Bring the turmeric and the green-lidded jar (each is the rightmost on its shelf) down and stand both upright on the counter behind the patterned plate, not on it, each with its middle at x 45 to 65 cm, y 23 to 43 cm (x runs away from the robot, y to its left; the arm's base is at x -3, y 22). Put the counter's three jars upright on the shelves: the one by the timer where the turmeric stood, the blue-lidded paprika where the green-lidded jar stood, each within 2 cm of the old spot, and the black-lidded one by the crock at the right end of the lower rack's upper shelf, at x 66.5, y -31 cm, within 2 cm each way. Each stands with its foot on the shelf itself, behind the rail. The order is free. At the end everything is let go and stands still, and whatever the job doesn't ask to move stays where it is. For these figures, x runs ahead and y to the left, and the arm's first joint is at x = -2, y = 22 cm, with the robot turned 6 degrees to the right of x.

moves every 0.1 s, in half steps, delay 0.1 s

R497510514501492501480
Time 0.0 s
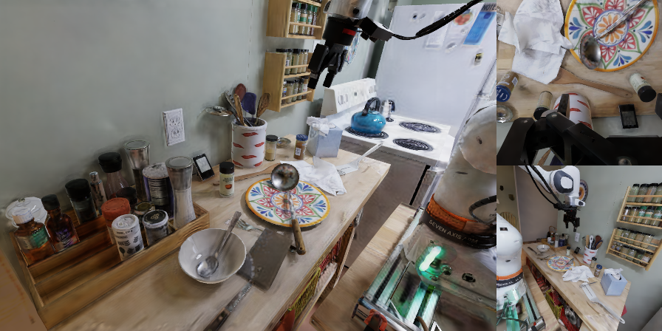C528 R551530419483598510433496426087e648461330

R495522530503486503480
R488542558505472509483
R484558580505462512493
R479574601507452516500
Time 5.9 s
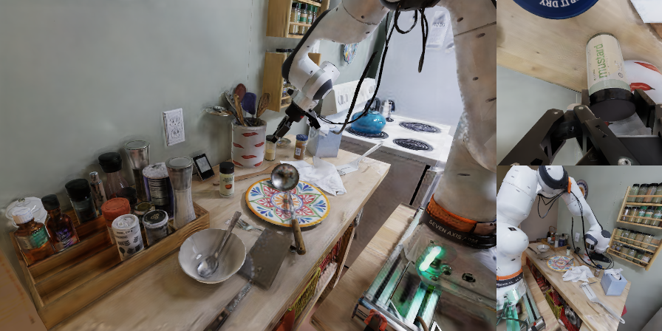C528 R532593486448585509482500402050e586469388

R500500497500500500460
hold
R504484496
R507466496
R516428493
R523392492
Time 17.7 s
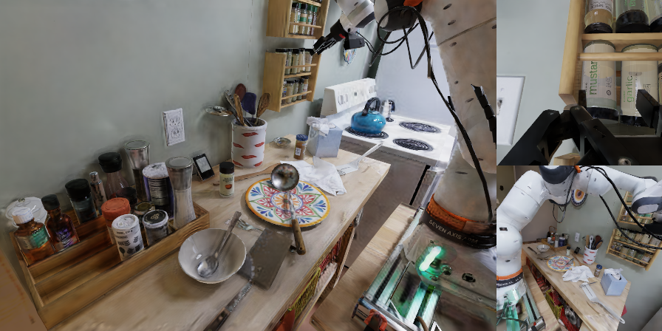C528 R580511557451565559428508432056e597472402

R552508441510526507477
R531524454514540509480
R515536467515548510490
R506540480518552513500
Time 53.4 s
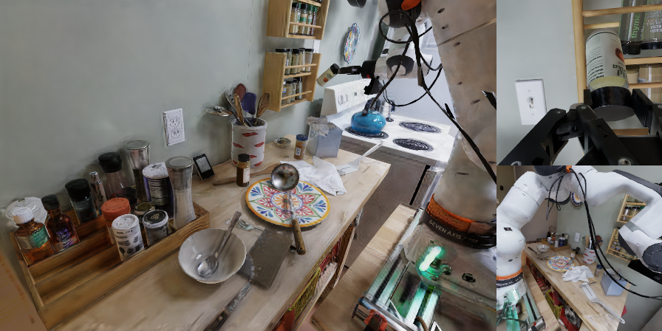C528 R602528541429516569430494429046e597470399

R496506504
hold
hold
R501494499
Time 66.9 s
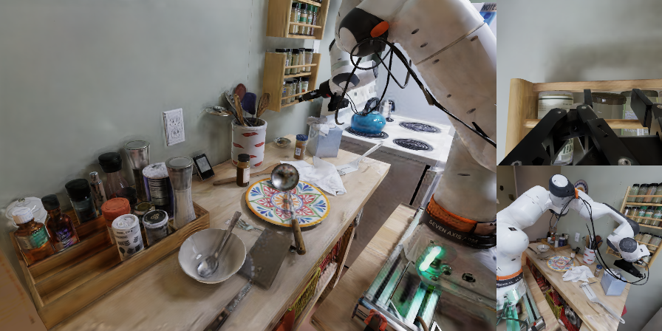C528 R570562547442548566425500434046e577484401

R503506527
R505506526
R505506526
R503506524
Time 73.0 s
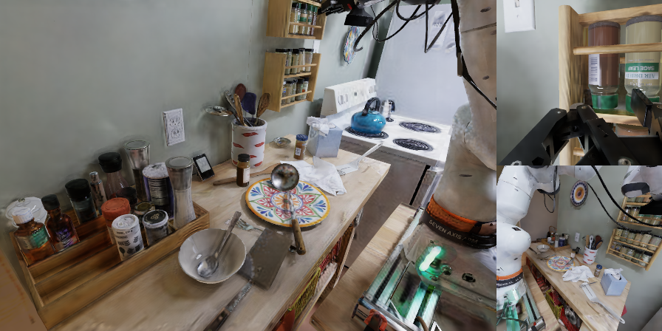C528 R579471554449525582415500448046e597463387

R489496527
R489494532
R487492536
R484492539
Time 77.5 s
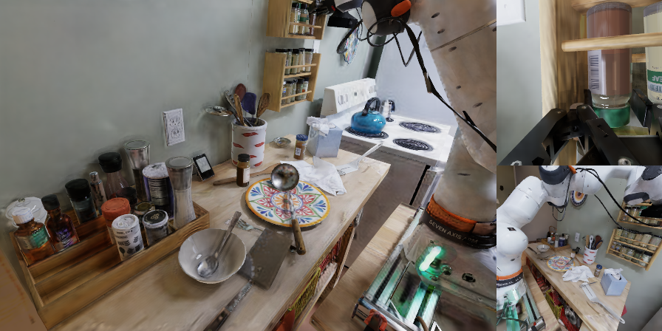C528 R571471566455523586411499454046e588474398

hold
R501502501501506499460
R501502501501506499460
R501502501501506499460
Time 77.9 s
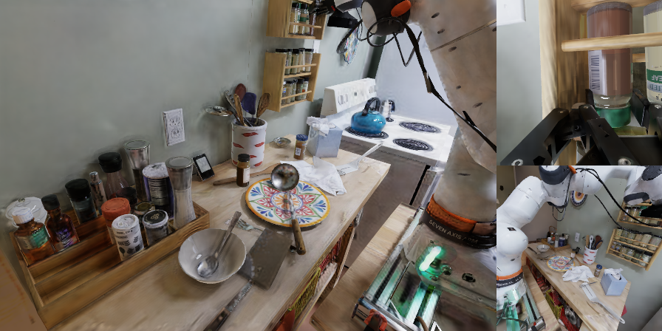C528 R571471566455523586411499454042e588474398

R503502500500504500460
R501502499500504500460
R501502499500502500460
hold
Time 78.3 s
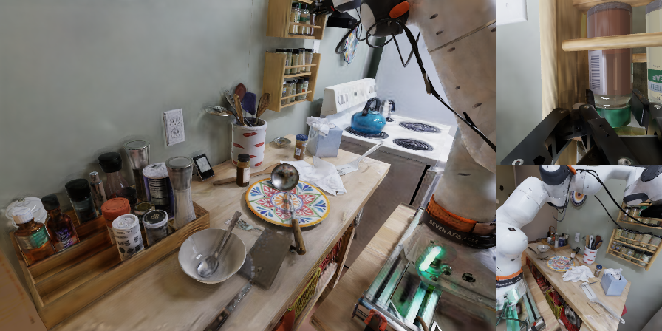C528 R571471567457523587410499456041e587474399

hold
hold
hold
hold
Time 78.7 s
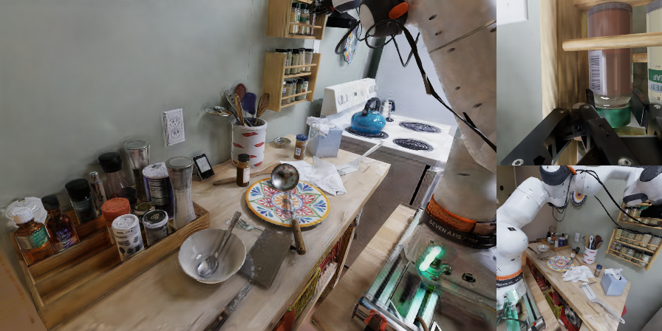C528 R571471567457523588410499456041e587474398

R500502497
R500502497
R500502497
R500502497
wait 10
R509500492
R515500486
R522498480497500503490
R528496477497500506490
R531496474492502512490
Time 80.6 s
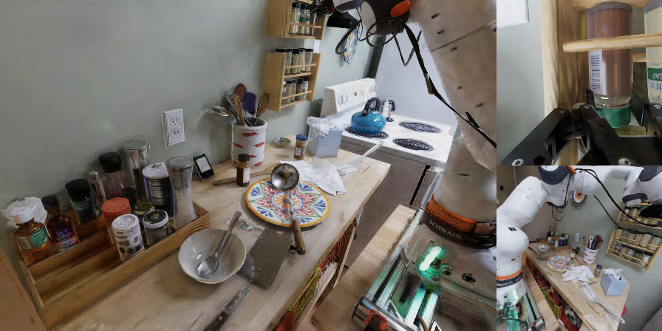C528 R572471566458523588410498457041e587473397

R532494473488504519490
R529494473486506526490
R531496474483508529490
R535500476482508531490
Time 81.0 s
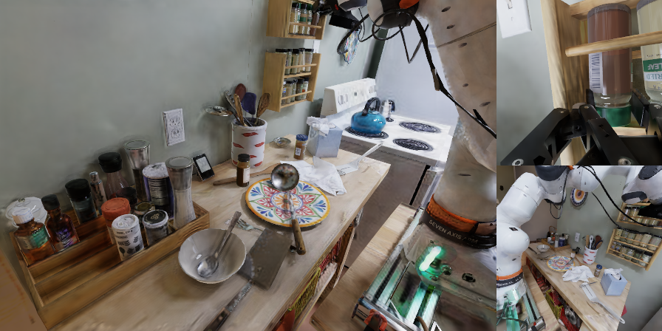C528 R574470563457522588410487459042e589470394

R536504477482510531490
R538506479482510531490
R537506481482510531490
R543490479487508521490
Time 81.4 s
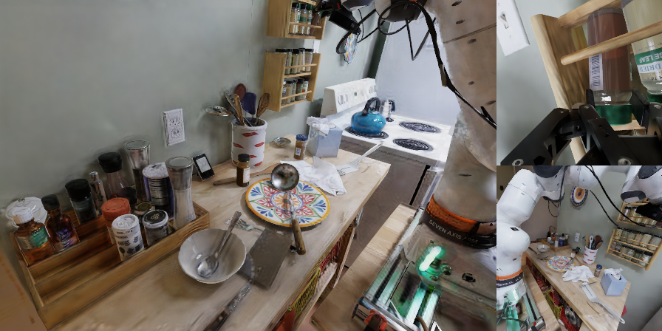C528 R576471560456522587413467465042e591468391

R548474475491506511490
R555458471496504504490
R561444468
R565436467
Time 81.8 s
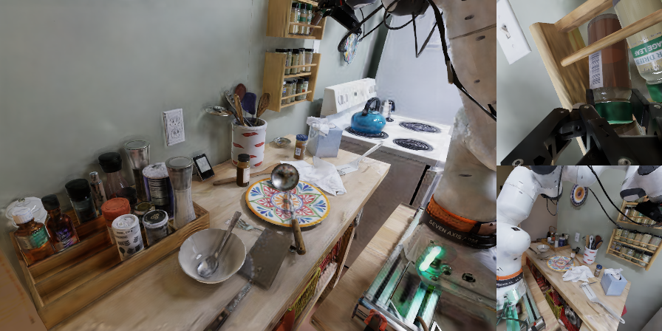C528 R578469558456523587414461467041e593466389

R566432466
R568432453e579456453
R569432439e605448440
R559440420501496499490
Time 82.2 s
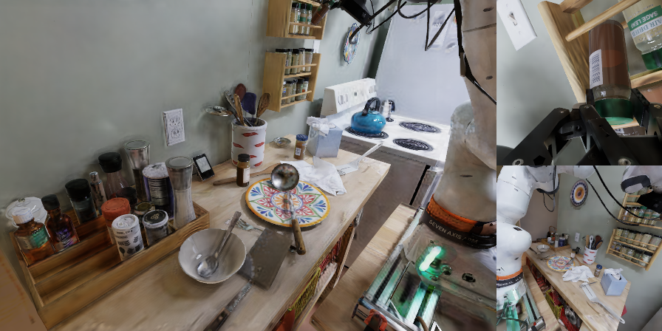C528 R585462553458524587413461469041e599461384

R536450431503492503490
R521462426504484507490
R515466442508484509490
R500466426515470510490
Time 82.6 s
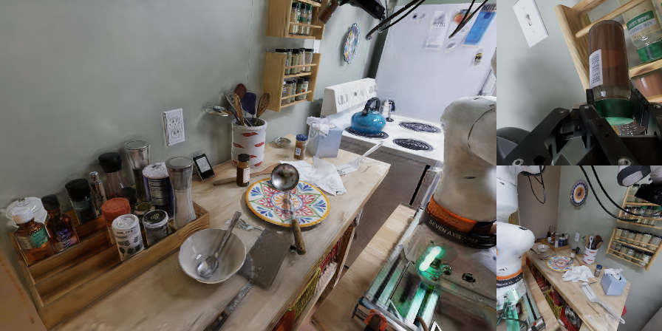C528 R590461544458528586412464469041e618455376

R488460410524456511490
R473474383528444507490
R469484362531440507490
R461502350531440504490
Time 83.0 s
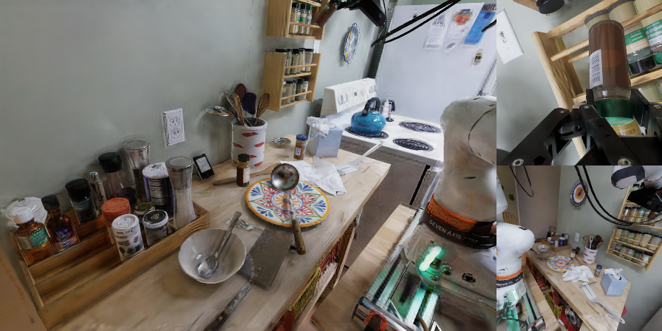C528 R584466532441524577421463451041e641457373

R455516343528440501490
R450530347526446498490
R448540357524452497490
R447548367523458492490
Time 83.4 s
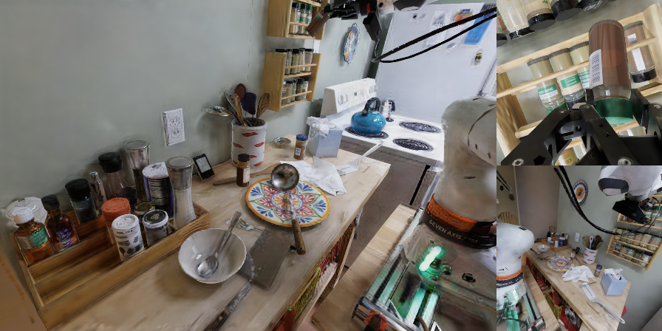C528 R571476511420519558440468427041e662464368

R448554374522462491490
R449558381520466489490e564546481
R449560386519470488490e556542486
R449560392519474488490
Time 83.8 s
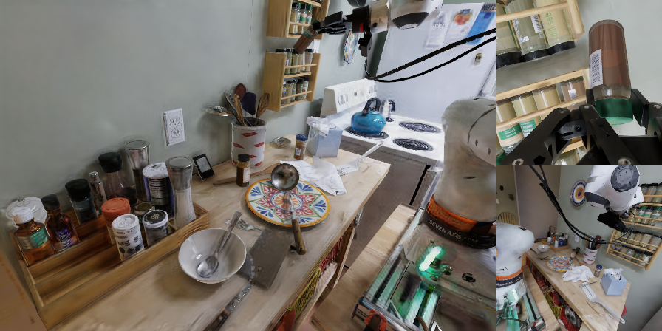C528 R558491490411521540456475414041e672470367

R447558396516476488490
R445560403516480488490
R445560409516484485490
R444562413516486485490
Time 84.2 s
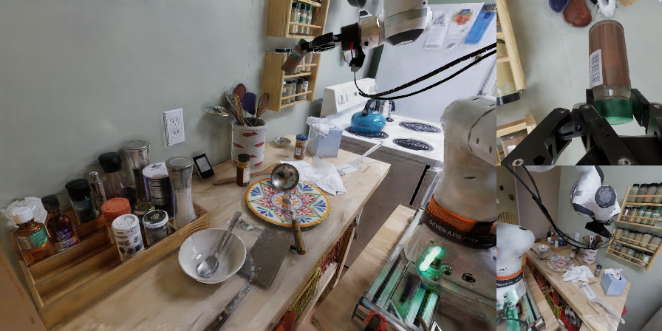C528 R545507470407527525469481407041e675473367

R441564416516486482490
R438562419516488482490
R433560423515490484490
R426558427513492482490
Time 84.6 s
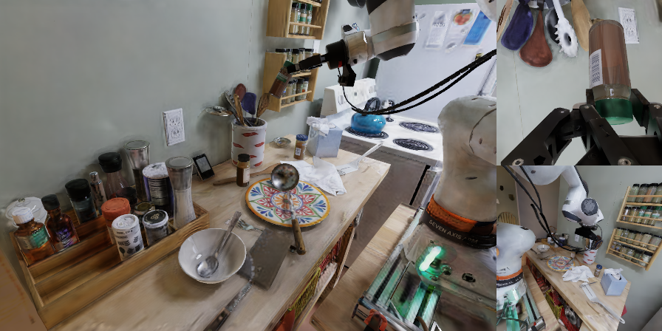C528 R532523451408536515479487403041e674473372

R420558429512492481490
R413556433512494481490
R407556439512494478490
R400556440512494478490
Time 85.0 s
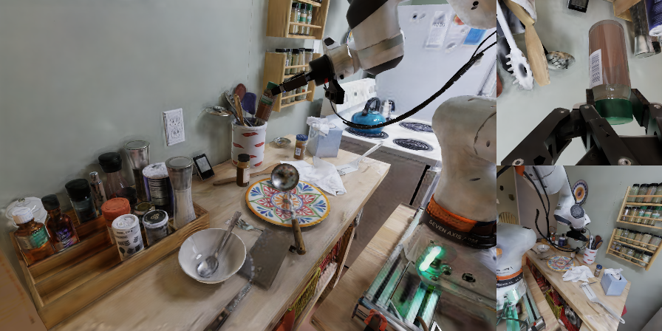C528 R519536432411545507488492401041e668472382

R394558445511496476490
R390560449511496476490
R384556455512498478490
R389562472509502481490
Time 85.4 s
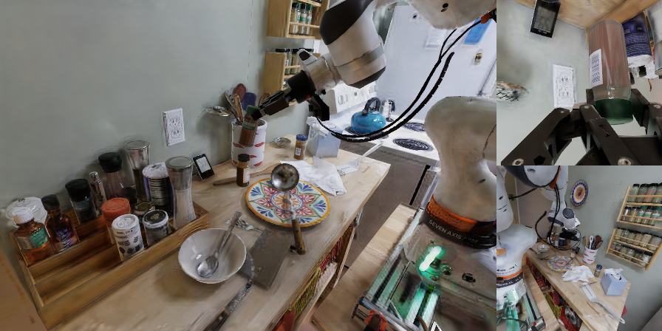C528 R505550412418557499497495400041e650469395

R394570486509508483490
R413582513507510490490
R428588534507512496490e378558583
R444588552506512503490e409580590
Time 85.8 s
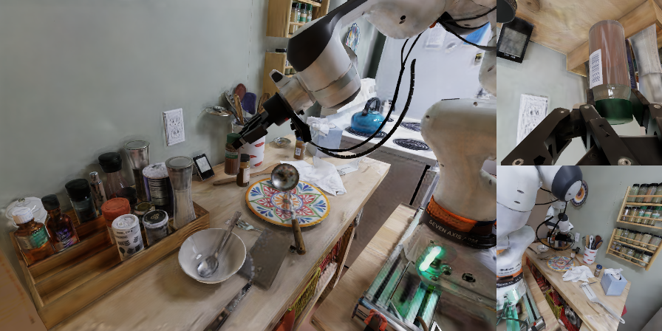C528 R493569400426567498501499400041e625471407

R455588561503512509490
R461574561500512511490
R461562561498512513490
R460538562500514514490e473572553
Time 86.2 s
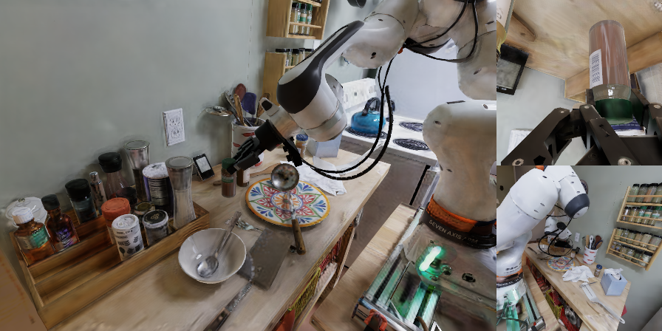C528 R491587399428569498502499400041e613481417

R460522565502514514490e474540525
R464498567504514513490
R468478568505514512490e493500498
R474470568505514509490
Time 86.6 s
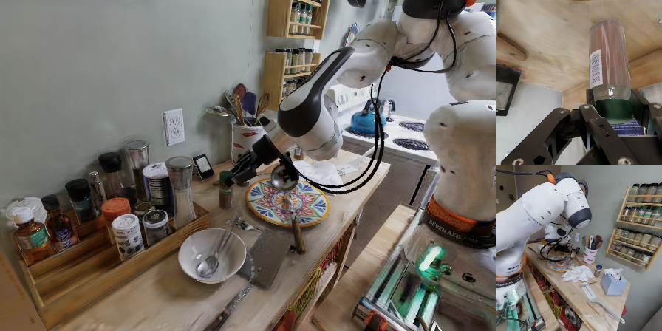C528 R490593399426567497502497400041e610488422

R475470570507514507490
R476470571507514507490
R476470571507512507490
R478472561507510507490
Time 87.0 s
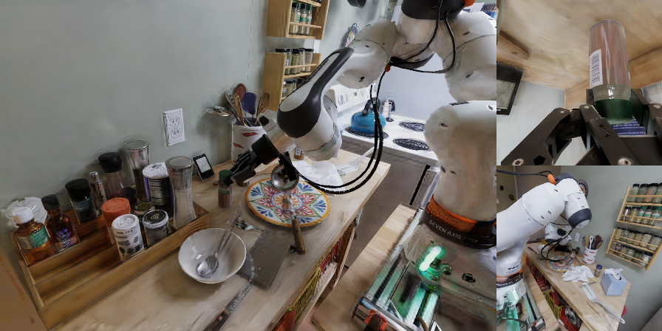C528 R489593401426567498500497400041e609489422

R486478543505506506490
R496486523
R504492507
R507498499
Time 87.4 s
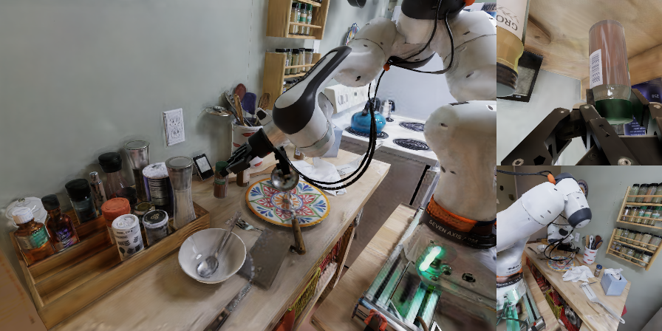C528 R486590408424564503496499400041e609488422

R507500496
R506500495
R506502495
R504500493
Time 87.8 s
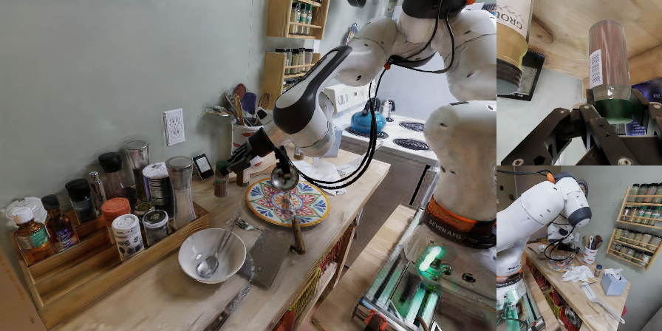C528 R486590408424564503496500400041e610488422

R503500494
hold
hold
R497496500
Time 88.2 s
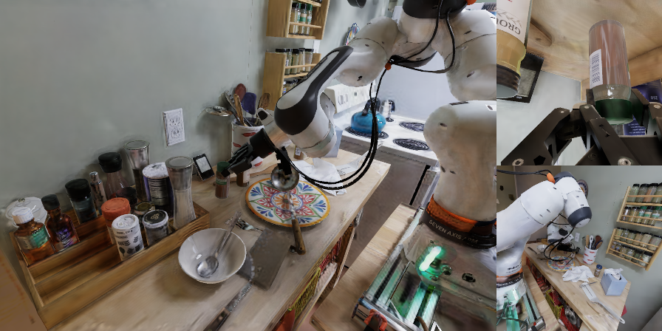C528 R487590407424565503496500400041e610488422

R497496500
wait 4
R501508501500502497490
R501516501500502494490
R503522503502502493490
R504528502500502492490
R504532502500500492490
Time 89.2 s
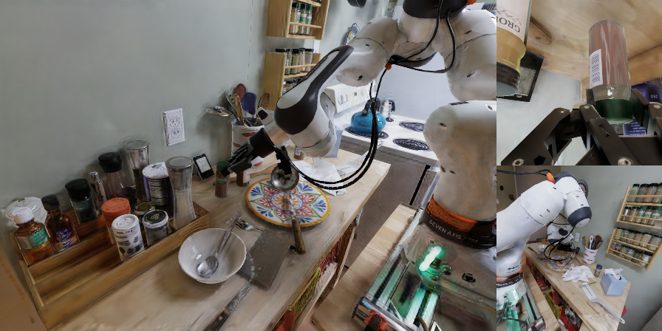C528 R487590408424565503496500400041e610488422

R500532500502500493490e471492489
R499526501500500494490e472492488
R494518500
R494512500
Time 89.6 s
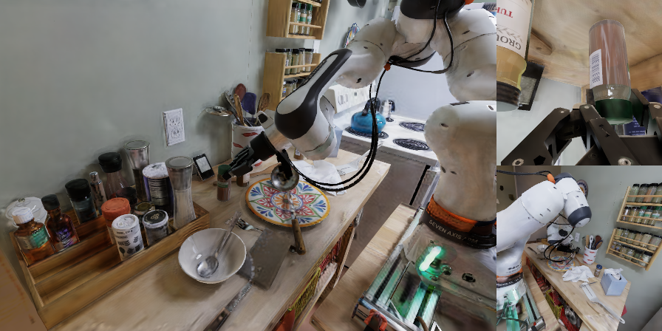C528 R488593408425566503496499400041e609488421

R493510501
R494510500
R494510500
R494508500
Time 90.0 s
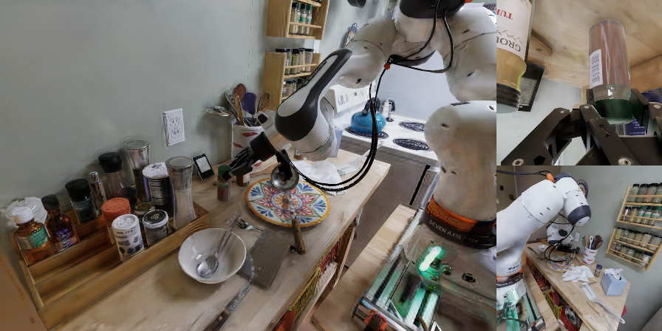C528 R488593408425566503495499400041e608487421

R494506503
R497506503
R500506503
R501506501
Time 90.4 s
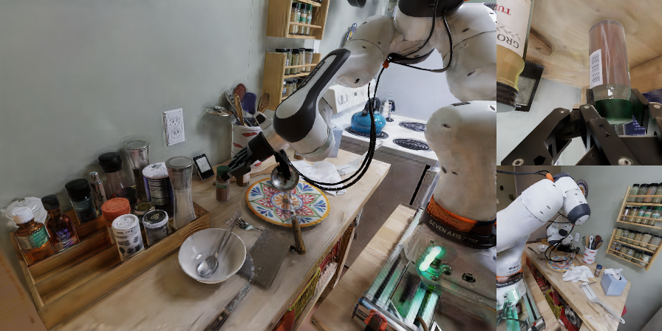C528 R487593408426567503496500400041e606486420

R503506500
R504506499
R504506499
R504506499
R504506499
R504506499
R504506499
R504506499
R504504499500500500514
R504504499500500500512
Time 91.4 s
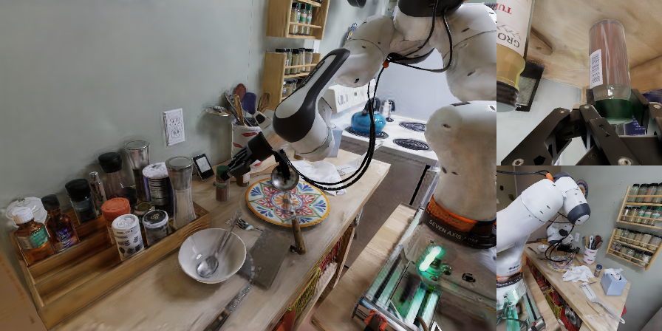C528 R486593408426567503496500400041e606486420

R504504499500500500512
R503500497500500500506
R503478494e508478485
R507462493e518462475
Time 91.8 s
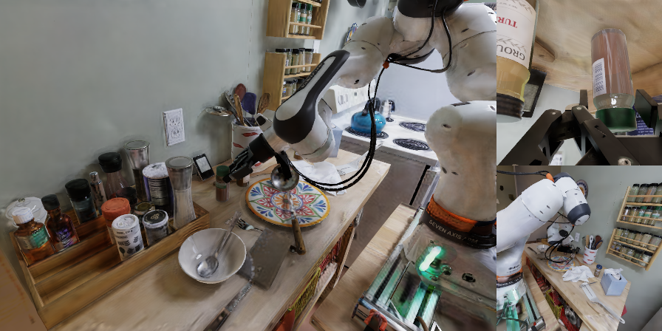C528 R488595408427568503496500400053e607486420

R523430495
R542404499501502501500
R570384517501506499510
R595382529503510494510
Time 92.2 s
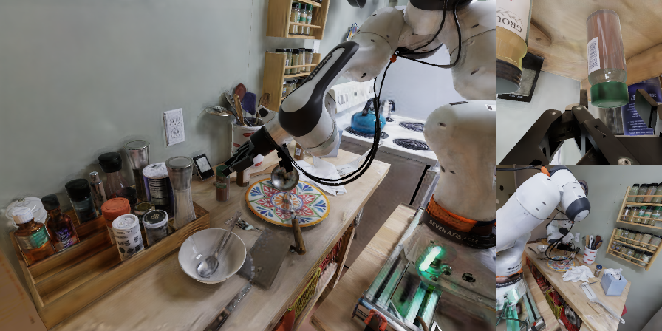C528 R489583408424565502495498400055e615479414

R621396554503522489507
R638412571502532485500
R645438589499544482500
R645456600498550483500e578424323
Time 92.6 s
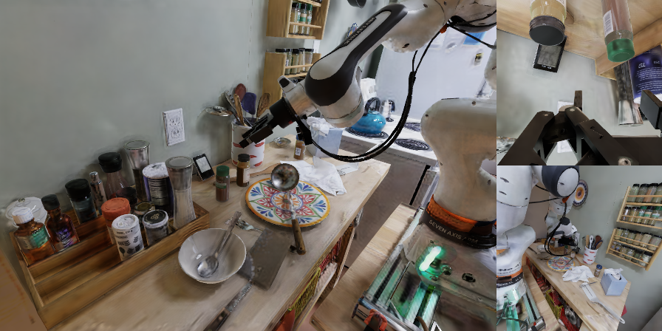C528 R502567416424565509486497401063e632467400

R642474614496556484500
R637488624496562487500
R626498623495564488500
R615504617495564491500
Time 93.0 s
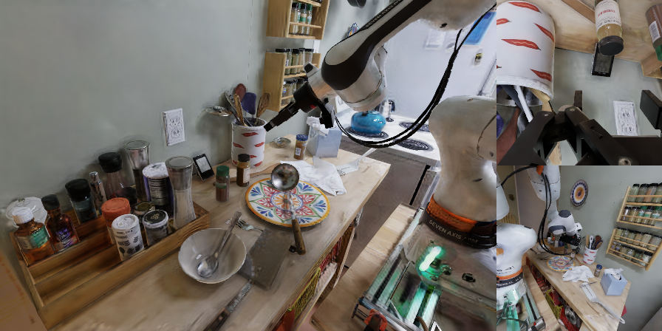C528 R522561433433569528459498409063e642458378

R601510608495562491500
R593514605496564493500
R583516603496564493500
R578518605499566493500
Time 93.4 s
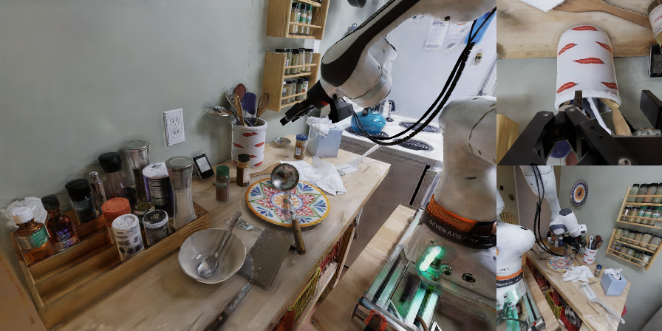C528 R538562449446572544434496425063e637455368

R574526600499566493500
R570534596500566492500
R566546591500566492500
R563552589500566492500
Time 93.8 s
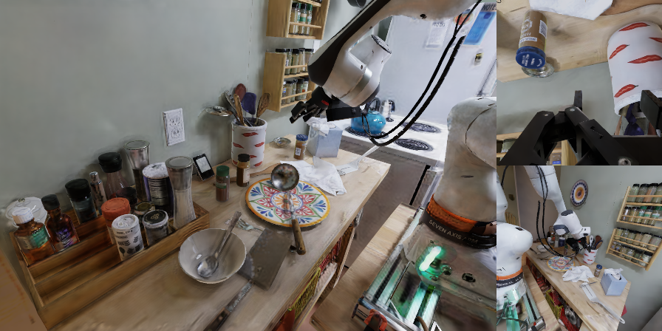C528 R550565462464574557414496450063e623453365

R557558581502564493500
R553558574502560493500
R543554564500552494500
R536548554502546496500
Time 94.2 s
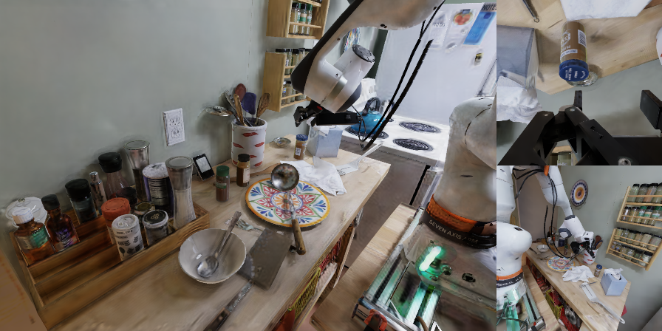C528 R559572472483576563403498477063e607455370

R530536546502536496500
R526528539503530497500
R520516528503520497500
R514508517503514497500
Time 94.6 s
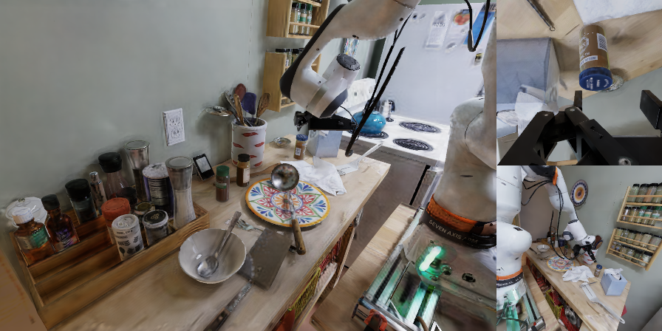C528 R563578479495576564400499493063e595459374

R510502510503510497500
R507498504503506497500
R507498502
R506498500
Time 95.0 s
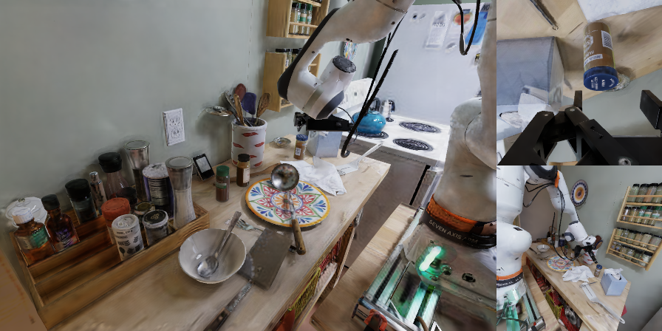C528 R563579480497576565400500496063e593460375

R504498499
hold
hold
hold
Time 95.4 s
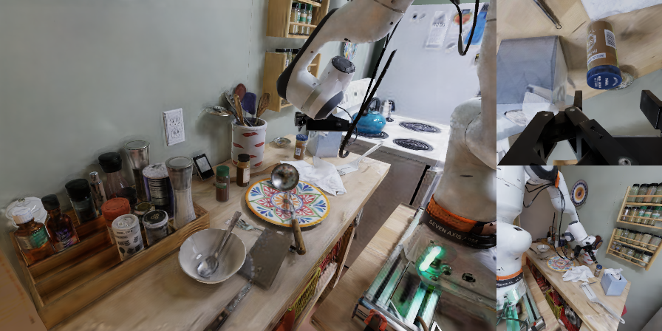C528 R564578480498575566400500497063e592460375

hold
hold
hold
hold
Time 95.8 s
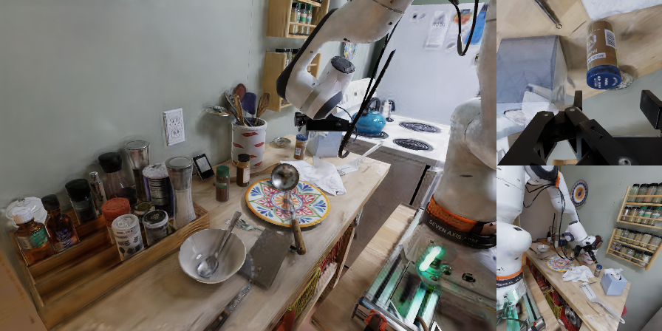C528 R564578480499575566400501497063e592461375

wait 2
R498512507
R497526514
R495546530
R492566538
R495578535
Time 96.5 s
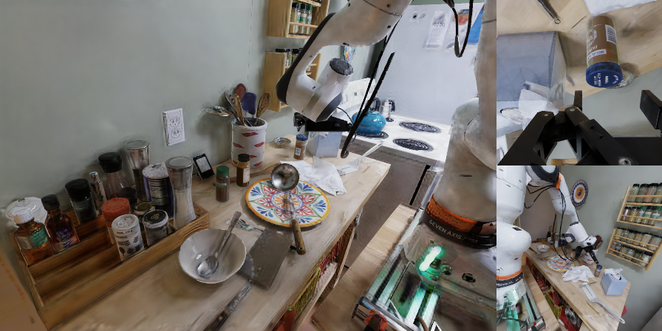C528 R563580483498574567400501496063e590462377

R496580531
R498566524
R494550522
R491528517
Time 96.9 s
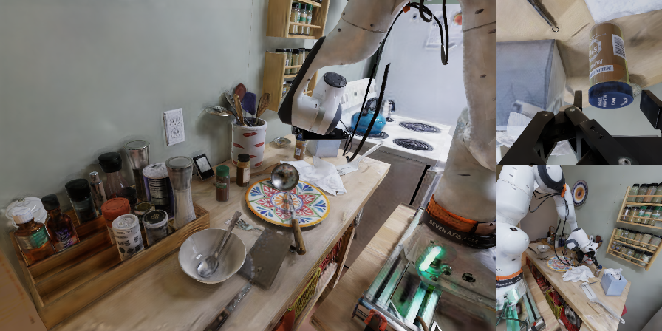C528 R564590488499575566400502497063e585467383

R490514510
R490506504
R490504501
R492502500
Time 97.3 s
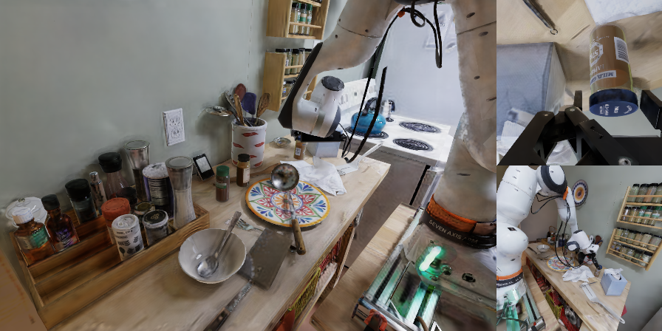C528 R564592489500576566400502497063e584468385

R493504498
R496504498
R500504497
R502504496
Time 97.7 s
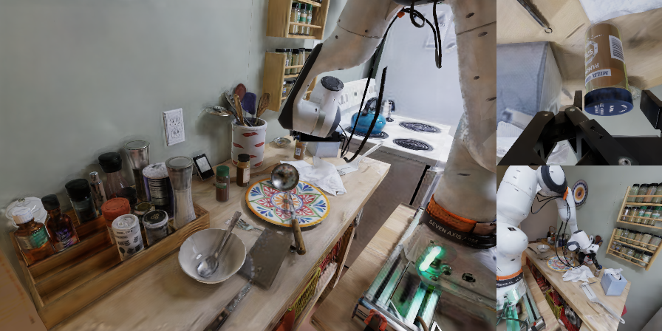C528 R562592490498575566400501497063e584469386

R503502494
R504500496
R503498497
hold
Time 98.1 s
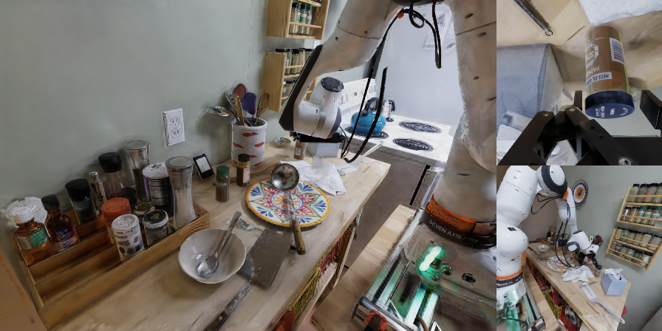C528 R563593490499575566400501497063e583469386

hold
hold
hold
hold
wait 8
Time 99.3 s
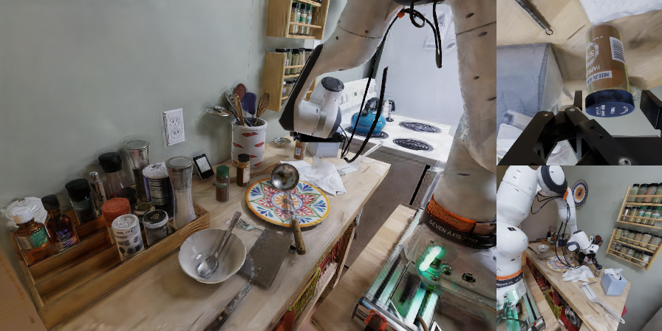C528 R563592490498575566400501497063e584469386

hold
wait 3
R499502499499500501460
R497502500499500501460
R497502500499500501460
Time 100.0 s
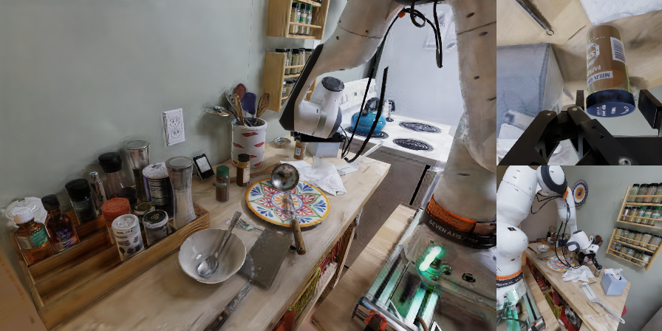C528 R563592490499575566400501497055e584468386

R497502500499500501460
R497502500499500501460
R497502500499500501460
hold
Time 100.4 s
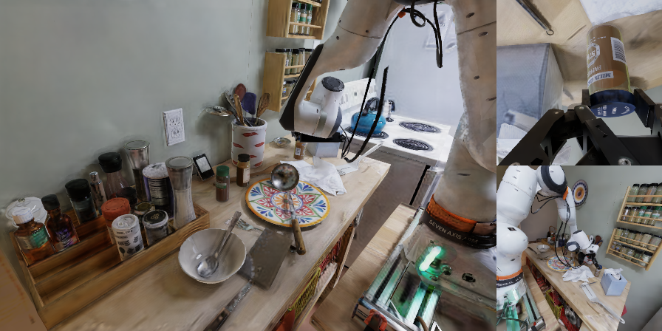C528 R563592489498575566400500497049e584468386

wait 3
R500486497
R500468492
R501432483
R499396476
